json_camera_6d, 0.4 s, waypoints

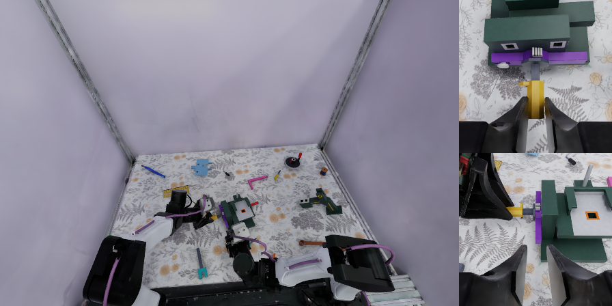R 5 299 758, -35 -57 74, 93 -28 23, 24. L -79 279 861, 81 12 57, 33 72 -62, 18. Camera 879, -2 -70 -72
{"right": {"position": [0.005, 0.299, 0.758], "rotation": [-0.073, -0.774, -0.629, 0.933, -0.276, 0.232], "gripper": 0.024}, "left": {"position": [-0.079, 0.279, 0.861], "rotation": [0.488, -0.686, -0.540, 0.327, 0.717, -0.615], "gripper": 0.018}}

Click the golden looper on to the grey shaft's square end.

{"right": {"position": [0.005, 0.299, 0.758], "rotation": [-0.071, -0.774, -0.629, 0.933, -0.274, 0.233], "gripper": 0.024}, "left": {"position": [-0.064, 0.275, 0.864], "rotation": [0.488, -0.680, -0.547, 0.328, 0.724, -0.607], "gripper": 0.000}}
